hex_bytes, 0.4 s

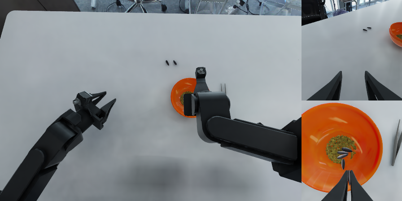R 158 482 90, 13 97 19, 99 -14 1, 4. L -143 452 105, 52 47 72, 81 0 -59, 39. Camera 552, 0 98 21, 100 0 0

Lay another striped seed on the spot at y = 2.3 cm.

BB47937D0900881618F9080080080080080080099A
